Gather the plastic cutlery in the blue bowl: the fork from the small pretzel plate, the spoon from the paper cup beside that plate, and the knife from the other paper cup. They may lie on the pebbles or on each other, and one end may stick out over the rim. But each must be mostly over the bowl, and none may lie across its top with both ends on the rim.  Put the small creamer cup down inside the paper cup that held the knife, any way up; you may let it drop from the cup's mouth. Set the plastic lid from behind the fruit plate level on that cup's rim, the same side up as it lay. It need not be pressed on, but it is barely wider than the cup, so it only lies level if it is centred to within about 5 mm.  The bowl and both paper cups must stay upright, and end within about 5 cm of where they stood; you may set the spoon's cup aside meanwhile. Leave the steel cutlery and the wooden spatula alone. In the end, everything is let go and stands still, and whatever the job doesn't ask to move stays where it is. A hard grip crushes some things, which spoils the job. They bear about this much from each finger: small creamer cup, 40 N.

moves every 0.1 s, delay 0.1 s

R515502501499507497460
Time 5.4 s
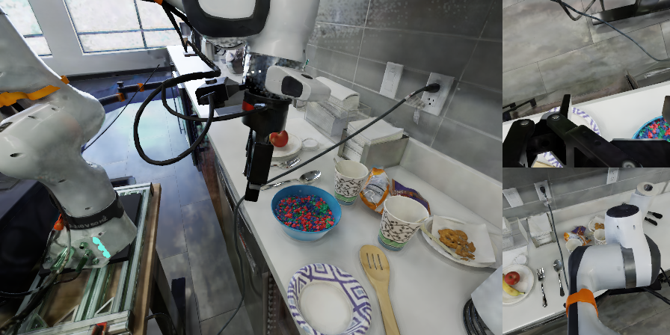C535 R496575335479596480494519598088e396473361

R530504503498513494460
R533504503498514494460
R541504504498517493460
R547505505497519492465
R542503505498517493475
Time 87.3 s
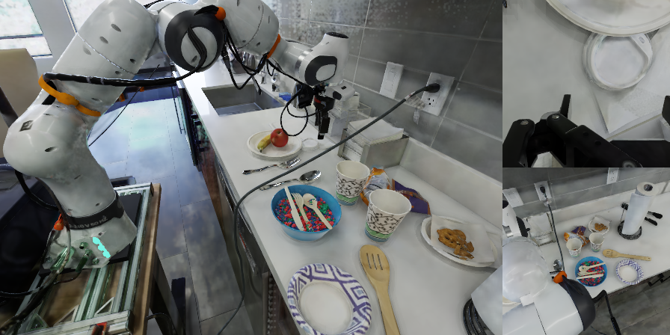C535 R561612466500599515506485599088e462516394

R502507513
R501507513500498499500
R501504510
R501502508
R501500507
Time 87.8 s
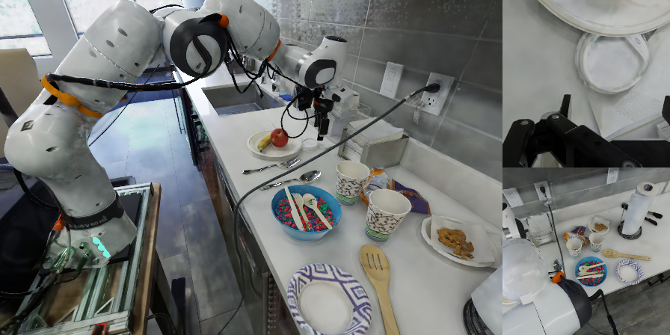C535 R561615469500599516505484599088e463518395

R501499506
R500499506
R500499506
R499499505
R500500503
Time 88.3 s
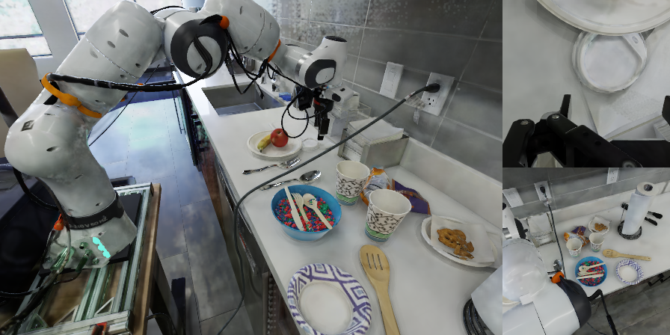C535 R562615470500599516504484599088e463519395

hold
hold
hold
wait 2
R489510500503501500500
R480518500506500500500
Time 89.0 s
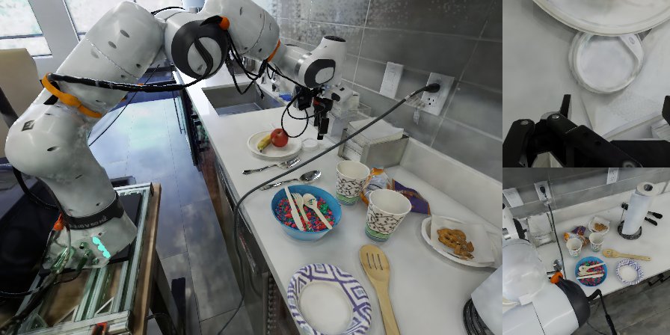C535 R561615471501599516503484599088e463519396

R473524501508500500500
R473518498507500501500
R476514496505500501500
R481509495503500501500
R483507495
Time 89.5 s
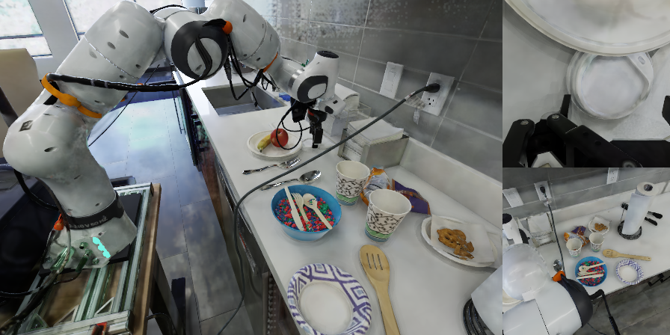C535 R558625472502598521504479598088e464519394

R485504496
R488504497
R489503497
R491504497
R492504500501499501500
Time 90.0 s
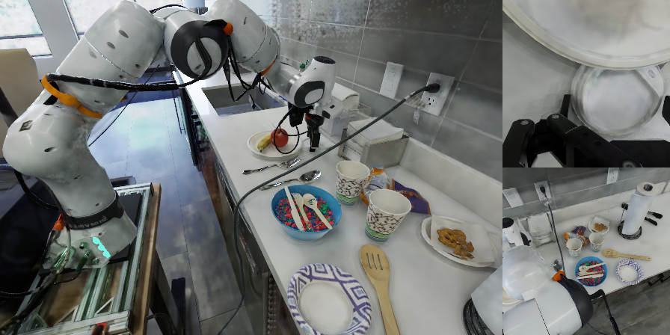C535 R556628472502598521504479598088e464519394

R493504502499499501500
R493504503
R493505504497499501500
R494505503494500501500
R495505502495500501500
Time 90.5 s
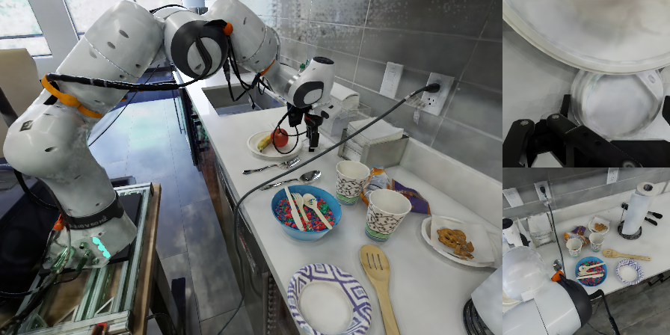C535 R555628472502598520503480598088e463519395

R496505501496501501500
R497504500
R498504498
R498504497
R498504497
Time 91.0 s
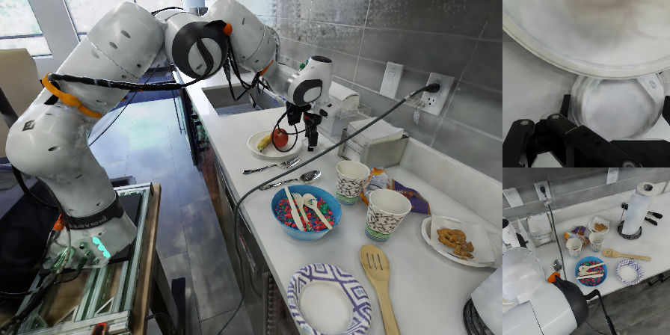C535 R554629473502599517503483598088e463520397

R498503498
R498503498
R498503498
R498503498
R498503499
R498503499
R498503499
R498503499
R498503499
R498503499
R498503499
R498503499500500501484
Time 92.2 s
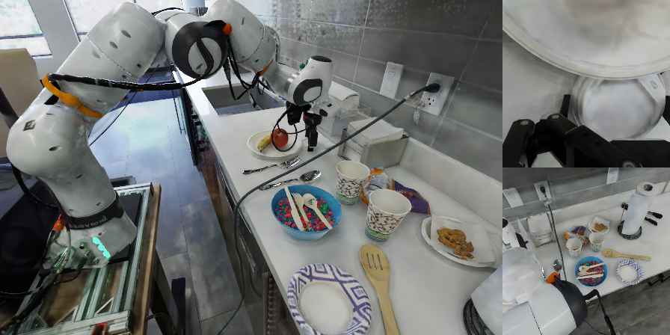C535 R554629473501599516504484599088e463520397

R498503499500500501484
R498503499500500501486
R499503500500500500487
R499503500500500500487
R499503500
R499503500
R499503500
R499503500
R499503500
R499503500
R499503500
R499503500
R499503500
R499503500
R499503500
R498503500
R499503500
R499503500
R499503500
R499503500
R499503500
R505501500
R512498499
R519497499
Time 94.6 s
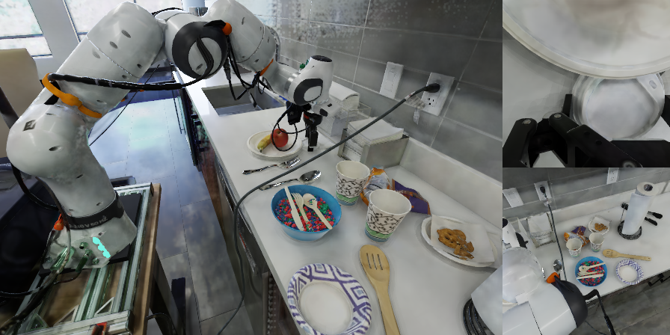C535 R554629473501599515504485599085e463520397

R526495499
R526490500
R523485501
R516466499
R510448497502500498490
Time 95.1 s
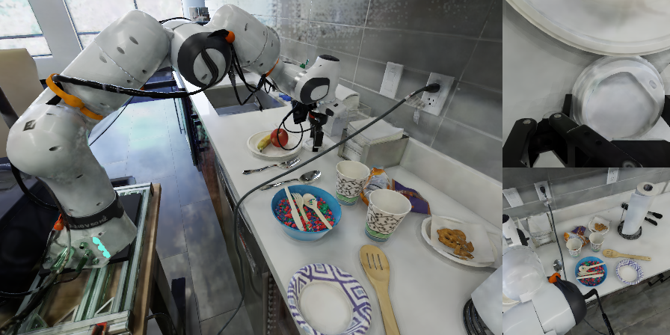C535 R559628471500599514505486599085e464524398

R507434483502508499490
R504427468502516499490
R501425454502522499490
R495427446502526500490
R490431442502527501490
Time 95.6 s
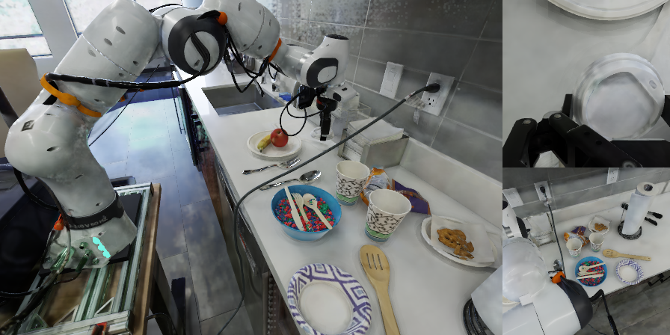C535 R565611463504599514520486597085e462516394

R487433442502528501490
R485438442502528501490
R485443442503528501490
R484453446503525501490
R485460449503522500490
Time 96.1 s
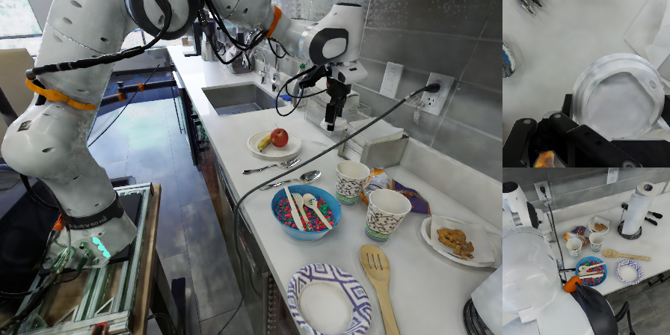C535 R567592442509599510553486584085e454501386

R485467455503520500490
R486472457503519500490
R487476457503518500490
R488477456504518500490
R489481469504513499490
